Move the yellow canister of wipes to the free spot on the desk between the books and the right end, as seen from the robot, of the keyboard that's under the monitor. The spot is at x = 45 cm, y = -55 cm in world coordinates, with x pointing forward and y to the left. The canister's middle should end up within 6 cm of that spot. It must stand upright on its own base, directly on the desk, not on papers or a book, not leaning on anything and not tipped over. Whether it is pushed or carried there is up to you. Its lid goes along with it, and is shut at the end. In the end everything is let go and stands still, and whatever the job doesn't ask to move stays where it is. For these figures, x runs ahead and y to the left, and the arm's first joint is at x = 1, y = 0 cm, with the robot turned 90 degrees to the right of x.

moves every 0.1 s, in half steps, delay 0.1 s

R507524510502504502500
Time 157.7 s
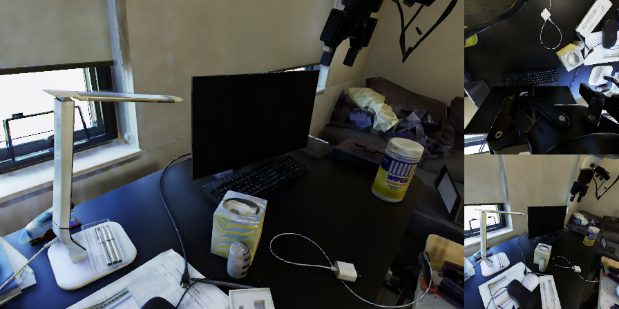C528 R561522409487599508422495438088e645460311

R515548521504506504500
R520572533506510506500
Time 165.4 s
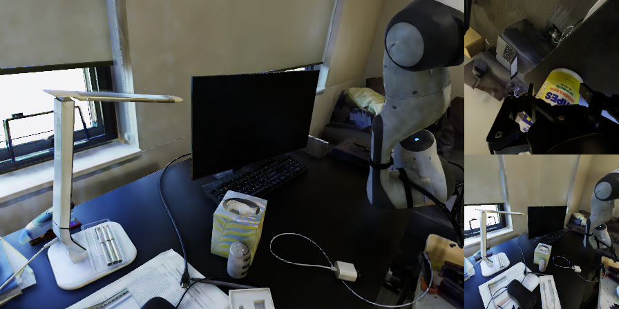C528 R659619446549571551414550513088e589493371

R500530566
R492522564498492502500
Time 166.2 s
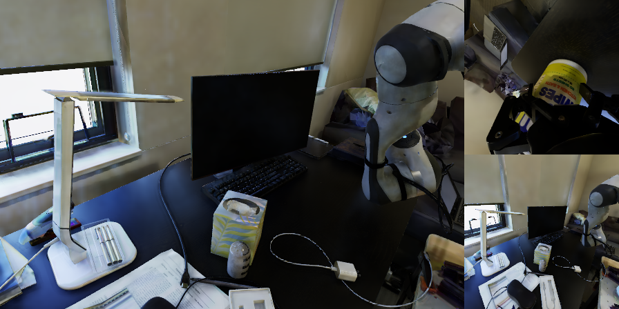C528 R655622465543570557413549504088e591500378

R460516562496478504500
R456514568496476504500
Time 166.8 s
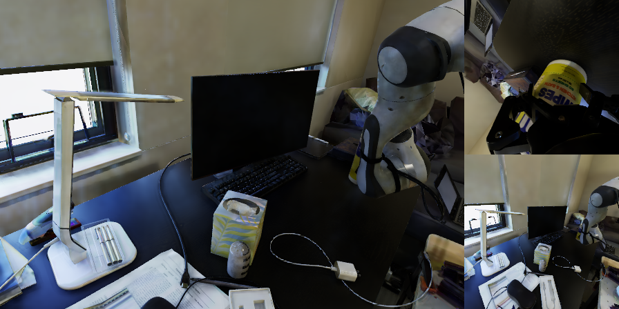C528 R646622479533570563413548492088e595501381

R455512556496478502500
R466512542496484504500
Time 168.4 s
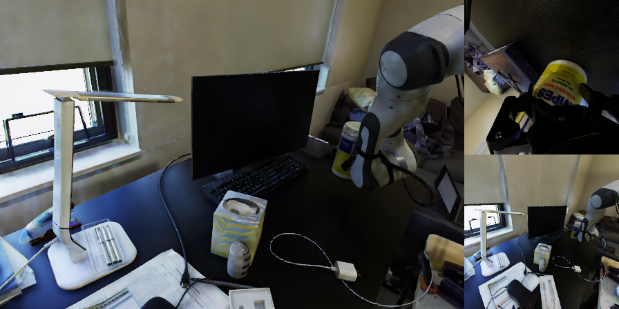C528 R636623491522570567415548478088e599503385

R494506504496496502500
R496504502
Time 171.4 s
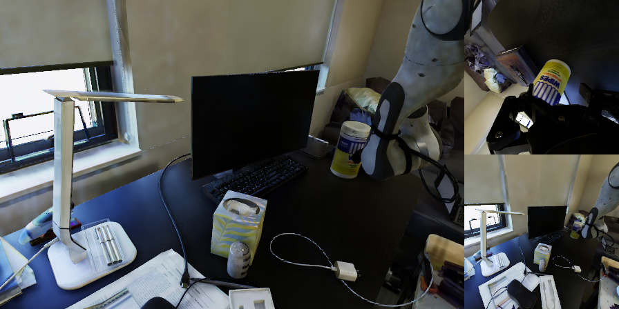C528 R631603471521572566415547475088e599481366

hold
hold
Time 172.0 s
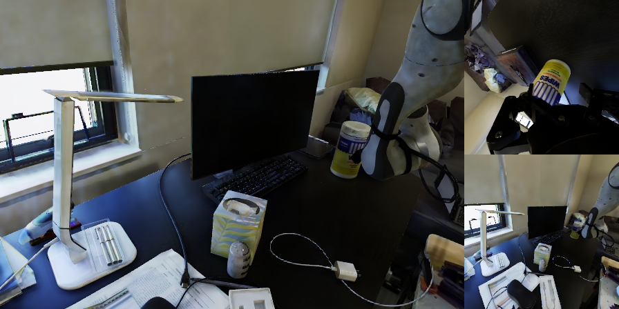C528 R631603471521572566415547475088e599481366

hold
hold
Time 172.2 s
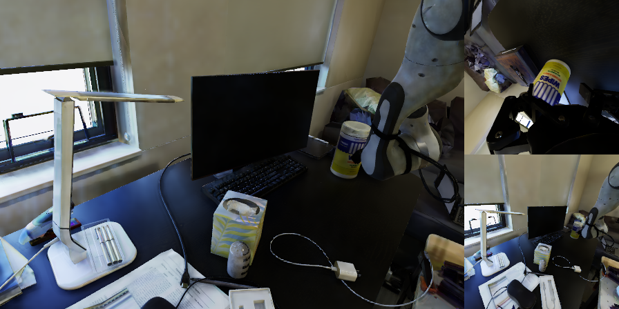C528 R631603471521572566415547475088e599481366

done
